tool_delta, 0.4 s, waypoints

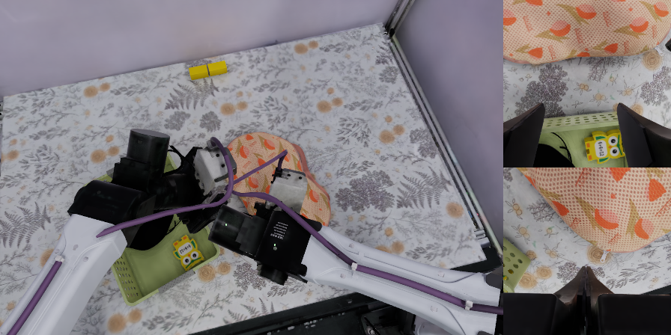R 32 658 90, 5 91 41, 97 5 -23, 0. L -80 621 161, 67 70 25, 44 -10 -89, 70. Camera 772, 0 94 34, 100 0 0

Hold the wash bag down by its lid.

R490508511492506502530 L505502496499502502507
